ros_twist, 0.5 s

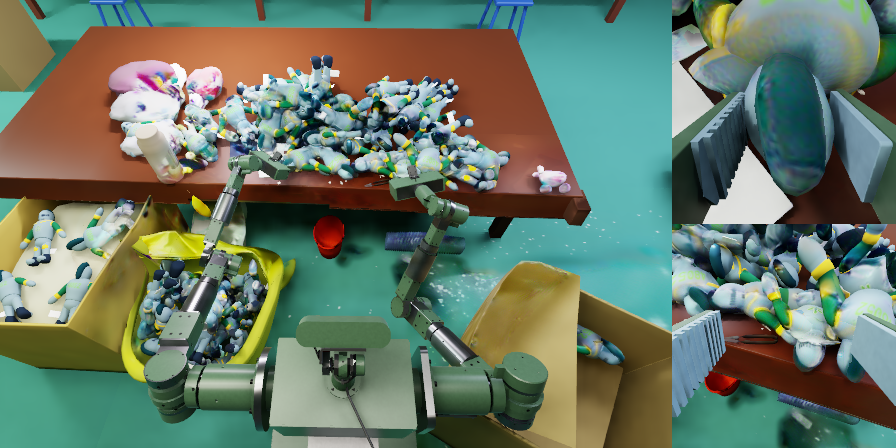R 684 -206 464, 86 13 -49, 20 -98 9, 75. L 871 232 309, 59 -49 -64, -63 -77 0, 44. Camera -156 -5 1384, 57 3 -82, 2 -100 -2

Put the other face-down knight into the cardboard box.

right_twist: {linear: {x: 0.031, y: 0.124, z: -0.062}, angular: {x: -0.14, y: 0.06, z: 0.77}}
right_gripper: {position: 0.085}
left_twist: {linear: {x: -0.050, y: 0.011, z: 0.030}, angular: {x: 0.03, y: 0.05, z: 0.00}}
left_gripper: {position: 0.000}
